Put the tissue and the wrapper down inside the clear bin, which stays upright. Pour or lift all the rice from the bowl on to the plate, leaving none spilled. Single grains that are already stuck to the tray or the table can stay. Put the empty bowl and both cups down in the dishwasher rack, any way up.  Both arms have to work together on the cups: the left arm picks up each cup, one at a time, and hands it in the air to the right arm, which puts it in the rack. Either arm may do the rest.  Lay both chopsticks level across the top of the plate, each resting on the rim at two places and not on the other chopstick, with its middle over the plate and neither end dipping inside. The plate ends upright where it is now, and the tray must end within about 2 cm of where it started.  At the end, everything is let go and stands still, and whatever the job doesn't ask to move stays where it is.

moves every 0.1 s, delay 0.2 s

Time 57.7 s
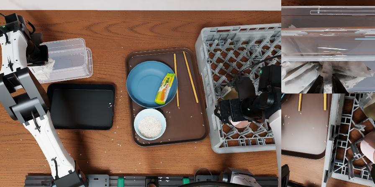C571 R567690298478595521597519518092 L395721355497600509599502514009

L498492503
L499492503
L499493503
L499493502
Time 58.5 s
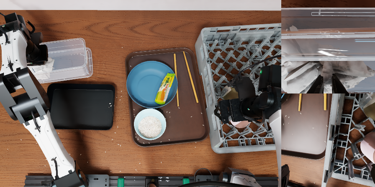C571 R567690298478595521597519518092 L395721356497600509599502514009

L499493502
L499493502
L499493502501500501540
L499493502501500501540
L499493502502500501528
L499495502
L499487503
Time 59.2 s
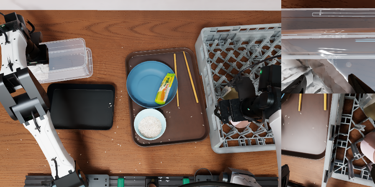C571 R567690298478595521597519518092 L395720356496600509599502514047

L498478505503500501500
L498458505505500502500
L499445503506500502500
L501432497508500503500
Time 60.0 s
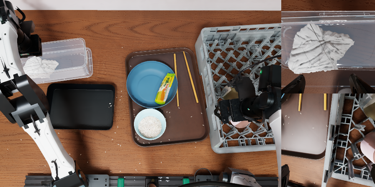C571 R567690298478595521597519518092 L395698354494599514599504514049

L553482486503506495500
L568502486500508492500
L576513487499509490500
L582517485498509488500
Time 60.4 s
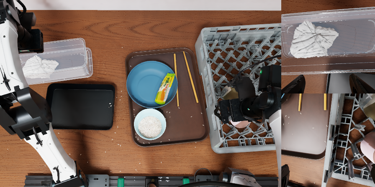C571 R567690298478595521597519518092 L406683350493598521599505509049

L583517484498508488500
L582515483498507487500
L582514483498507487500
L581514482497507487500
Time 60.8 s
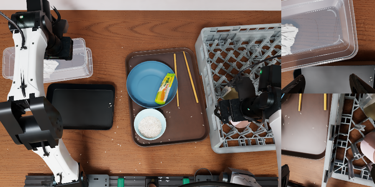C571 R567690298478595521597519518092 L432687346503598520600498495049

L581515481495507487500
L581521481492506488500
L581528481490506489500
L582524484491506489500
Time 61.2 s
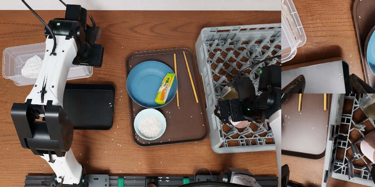C571 R567690298478595521597519518092 L458691342514597518598489483049

L582523485491506489500
L581524485489506490500
L581522485490506491500
L576524487490506491500
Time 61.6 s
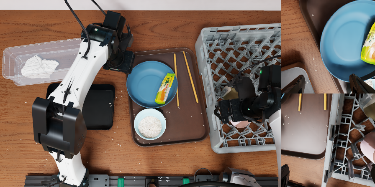C571 R567690298478595521597519518092 L485694337524596512594480472049

L569528486489506492500
L550537489488506493500
L535543492488506494500
L519540494490504495500
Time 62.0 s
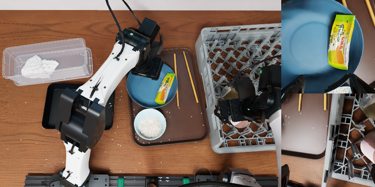C571 R567690298478595521597519518092 L508700333530595502589472464049

L509534496491503496500
L505523495493503497500
L502520494494502498500
L502518496495501498500
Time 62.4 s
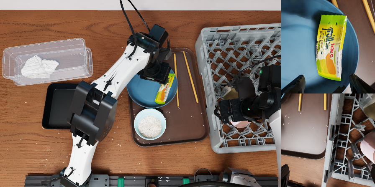C571 R567690298478595521597519518092 L514708332533594495587467462049

L501516496495500499500
L500517494494500499500
L500517494494500499500
L499517494494500499500
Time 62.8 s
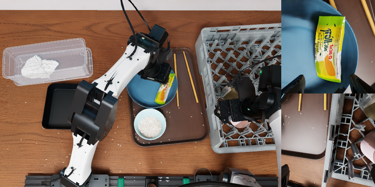C571 R567690298478595521597519518092 L515709332534594495586466461049

L499517494494500500500
L499517494494500500500
L499517494494500500500
L499517494494500500500
L499517494494500499500
L499516495494500500500
L499511496496500500500
L499508498
L499505498
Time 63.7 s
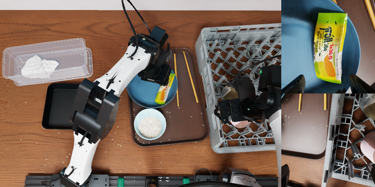C571 R567690298478595521597519518092 L515711331535594492586465462049

L499505498
L499505498
L499505498
L499505498
L498506498
L498505498
L498504499
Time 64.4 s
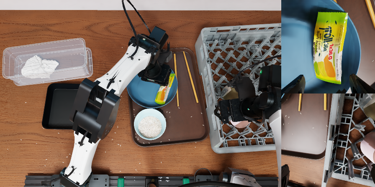C571 R567690298478595521597519518092 L515712331535593491585465462049

L499503500
L499503500
L503509499500501500507
L508515499500502500507
L510522498
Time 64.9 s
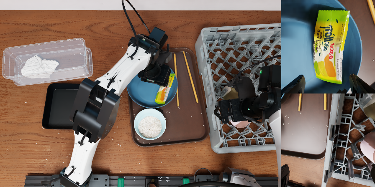C571 R567690298478595521597519518092 L515712331535593491585464462051

L510525496
L509525495
L511523493
L510521494
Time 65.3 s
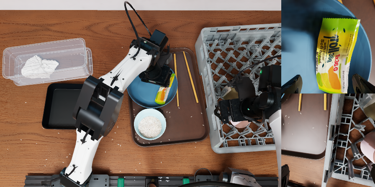C571 R567690298478595521597519518092 L516718332535593491585464462056

L507519495
L505512496
L503507496
L504503496
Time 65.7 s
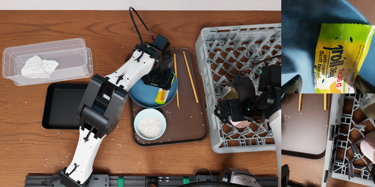C571 R567690298478595521597519518092 L518724332535593491585464461056

L504503496
L504503496
L504503496
L504503496
L504502496
L503502497
L501502498
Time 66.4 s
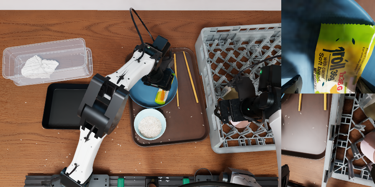C571 R567690298478595521597519518092 L518725332535593490585464461056

hold
L500502499
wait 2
R500500500500500500460 L500501499500500500460
R500500500500500500460 L500501499500500500460
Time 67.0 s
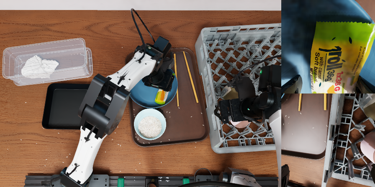C571 R567690298478595521597519518092 L519725331535593490585464461056

R500500500500500500463 L500501499500500500464
R500500500500500500480 L500500500500500500466
R500500500500500500491 L500500500500500500468
L500499500500500500469
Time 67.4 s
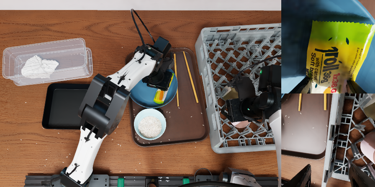C571 R567690298478595521597519518037 L519726331535593490585464461033

L500500499500500500469
L500500499500500500471
L500500499500500500471
L500499500500500500471
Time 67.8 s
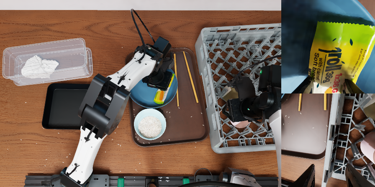C571 R567690298478595521597519518033 L519726331535593490585464461029

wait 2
L502482503503500499490
L503464507505501497490
L497444508505500497490
L494424511506500496490
L487407513509500494490
L479399514511501492490
L461407514512503494490
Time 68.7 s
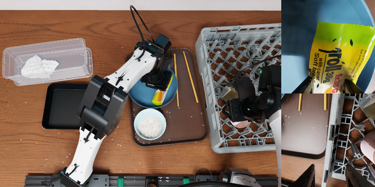C571 R567690298478595521597519518033 L517718328532594485586465464029

L449420514513505497490
L438440517515511501490
L432454520517517503490
L425469524517523507490
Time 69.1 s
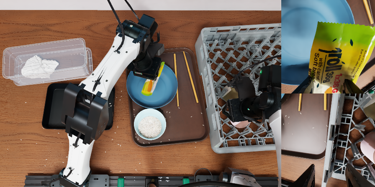C571 R567690298478595521597519518033 L504696330533593487586464462029

L420478526517527510490
L418484528518530511490
L416491527516531513490
L415493524515532514490
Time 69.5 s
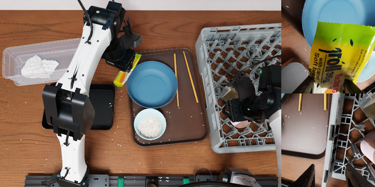C571 R567690298478595521597519518033 L481689335526596491580473446029

L414493524514532514490
L413490524514532515490
L413489525514532515490
L413489523513532516490
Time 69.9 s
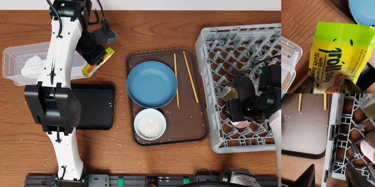C571 R567690298478595521597519518033 L455689342515599498565489424029

L414489521512532516490
R493503500 L418492521511530516490
R487505499500502499500 L422495520510529515490
R467509497 L439510518505524512490
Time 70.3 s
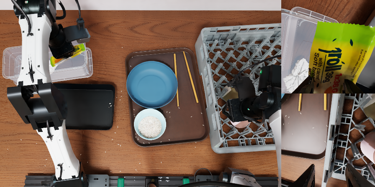C571 R566690298478595521596519519033 L428688349503600507543505410029

R453511496500504498500 L454523517502519508490
R439518494498506498500 L474539512496513504490
R435524494495509497500 L485548507493508502490
R438527494496512498500 L492547503493505501490
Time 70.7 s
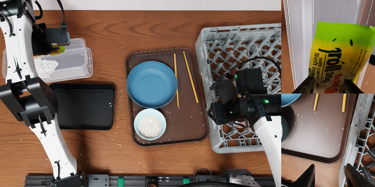C571 R552693297476595521595518526033 L410695354498599511523511403029

R442529495497513498500 L494545500493503500490
R456531496498513498500 L497540497492502499490
R467533499498512498500 L498538498493501499490
R484529501499510497500 L499528499495501500490
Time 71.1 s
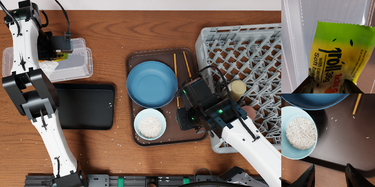C571 R528700293475595519594519527033 L409712356499600504518504402029

R492523502499508497500 L499519500497501500490
R499514503500506498500 L498508499
R502509504500505498500 L497502500
R503506503500503497500 L497500499
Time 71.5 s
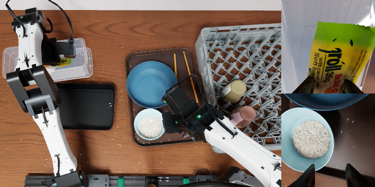C571 R520707293475595519595520522033 L409721356501600498518498402029

R503505503501503497500 L497500500
R503505504501502497500 L497500499
R503505504501502497500 L497500499
R503505504501502497500 L497500499
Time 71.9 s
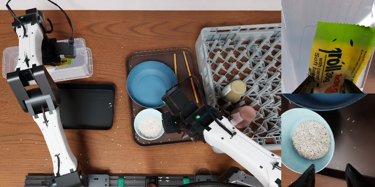C571 R520708292476595520596520520033 L409722356501600498518498402029

R503505504501502497500 L497500499
R503505504500502497500 L497500500
R503505503500502498500 L497500499
R502505503500502498500 L497500500
R502505503500502498500 L497500499
R502504503500502498500 L497500500
R502505503500502498500 L497499500
R502504503500502498500 L498499500
R503504503500502498500 L498499500
R502505504501502498500 L497499500
R502505504501502498500 L497499500
R503505503500502498500 L497500500
R503504503500502497500 L497499500
R503504503500502497500 L498499500
R503504503500502497500 L498500500
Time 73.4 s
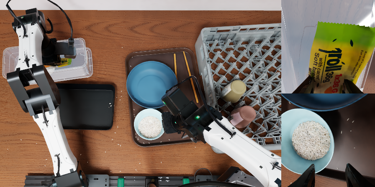C571 R520708293476595520596520520033 L409722356501600498518498402028

R503504503500502498500 L497499500
R503504503500502498500 L497499500
R502503503 L497499500
R502503503 L497499500
R502511506 L497499500500501501534
R501518510 L498499500500501501534
R501526512500502497500 L498499500500501501526
R501530511499501497500 L498499500
R501530509500501497500 L498487502502501502500
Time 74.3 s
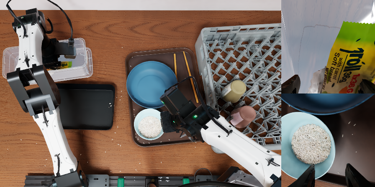C571 R518711294476595520596520520033 L409722356501600498518498402061

R501529508 L497475505504501503500
R501527506 L496459505507500503500
R500525504 L496443505509500504500
R502517503 L498428500511500504500
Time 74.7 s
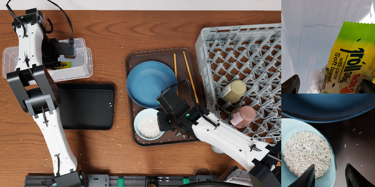C571 R517720297476595520596520520033 L409721355501600497518497402061

R504510502 L499414498514501505500
R503505502 L503412493516498503500
R503504503 L506420488516495501500
R503504503 L512439480516489496500
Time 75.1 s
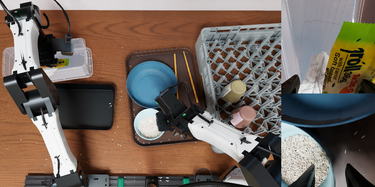C571 R516724297477595520596519519033 L410708353500600500518500402061

R503504502 L517456476515483491500
R503504502 L521469472517475484500
R503504502 L523473470519469480500
R503504502 L526473466520465474500
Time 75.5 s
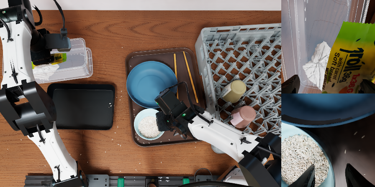C571 R516724297477595520596519519033 L413693348500599515526515405061

R503504502 L529472465520463471500
R503504502 L531475464518464467500
R502503501 L532479464517465464500
R501502501 L531482466515468463500
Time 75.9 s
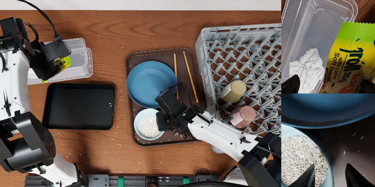C571 R517724298478595521596518519033 L420689338511592538559524423061

L530483467512472463500
L524485476509479469500
L518487483507484475500
L512489491504490483500
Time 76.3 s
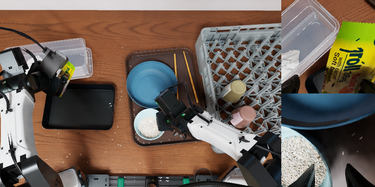C571 R517725298478595521597518519033 L428687327522580556586512450061

L508490495503494489500
L504489498503497494500
L503490498504498497500
L502490498504499498500
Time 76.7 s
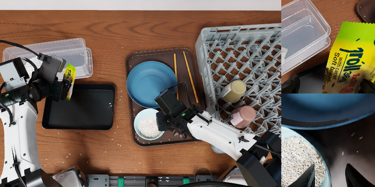C571 R517725298479595521597518519033 L431686325527575560591499459061

L502490498504500498500
L502489498504500498500
L502489498504500498500
L501490498503500499500
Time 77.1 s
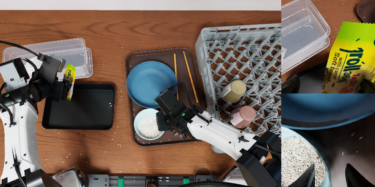C571 R517725298479595521597518519033 L432686325528574561592498460061

L501490498504500499500
L501490498504499499500
L501490498503499499500
L501490498503500499500
L501489498504500499500
L501489498504500499500
L501490498504500499500
L501490498504500499500
L501490498504500499500
L501490498503500499500
L501490498503500499500
L501491498503500499500
L500492498
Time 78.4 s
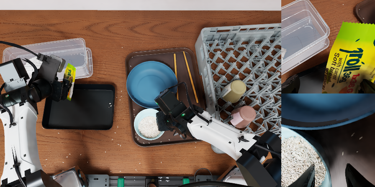C571 R517725298479595521597518519033 L432686325528574561592498460061

L500492498
L501492498
L501492498
L501492498
R500500500500500500495 L501492499
R500500500500500500495 L501493499
R500499500500500500495 L501492499
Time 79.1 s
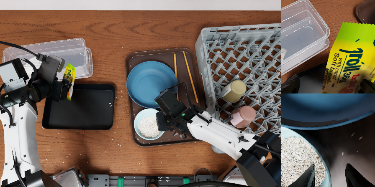C571 R517725298479595521597518519032 L432686325528574561592498460061

R500500500500500500495 L501492498
R500500500500500500495 L501492498
R500500500500500500495 L501493498
R500500500500500500495 L501493499
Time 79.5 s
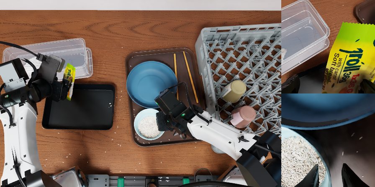C571 R517725298479595521597518519024 L432686325528574561592498460061

R500500500500500500495 L501492498
R500499500500500500495 L501493498
R500500500500500500495 L501492499
R500499500500500500495 L501492499
